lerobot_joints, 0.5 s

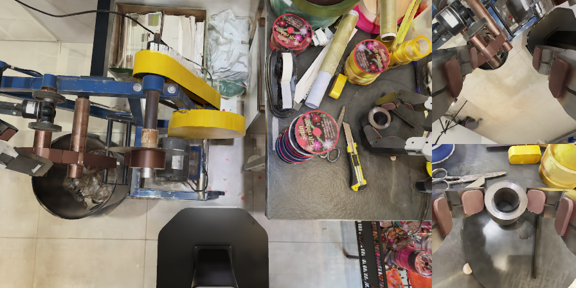R joints 135 -37 60 72 -88 79 -58, 547 -422 32, 32 55 -77, 86 -51 -1, 38. L joints -149 -74 114 -106 -70 148 -23, 440 426 160, -8 -3 -100, -67 -74 8, 102. Camera 364 19 838, 13 -2 -99, 0 -100 2
{"right_j1.pos": 135.5, "right_j2.pos": -36.8, "right_j3.pos": 59.6, "right_j4.pos": 72.5, "right_j5.pos": -87.5, "right_j6.pos": 78.9, "right_j7.pos": -58.4, "right_grip.pos": 38, "left_j1.pos": -149.4, "left_j2.pos": -74.2, "left_j3.pos": 113.7, "left_j4.pos": -106.0, "left_j5.pos": -70.0, "left_j6.pos": 147.9, "left_j7.pos": -22.8, "left_grip.pos": 100}

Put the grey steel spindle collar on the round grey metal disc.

{"right_j1.pos": 134.3, "right_j2.pos": -36.9, "right_j3.pos": 60.0, "right_j4.pos": 72.7, "right_j5.pos": -87.6, "right_j6.pos": 77.9, "right_j7.pos": -59.1, "right_grip.pos": 34, "left_j1.pos": -149.4, "left_j2.pos": -74.5, "left_j3.pos": 113.8, "left_j4.pos": -106.0, "left_j5.pos": -70.0, "left_j6.pos": 147.9, "left_j7.pos": -23.1, "left_grip.pos": 100}
